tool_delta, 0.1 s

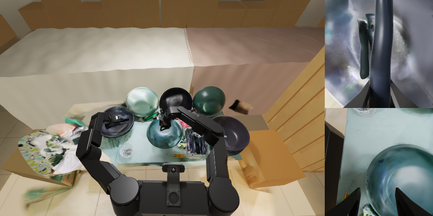R -17 944 599, -44 89 -13, -13 8 99, 47. L -426 1016 691, 1 92 38, 31 36 -88, 21. Camera 1171, -1 77 64, 100 1 0

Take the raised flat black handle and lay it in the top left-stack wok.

R492499493500498500501 L475504530497498497479
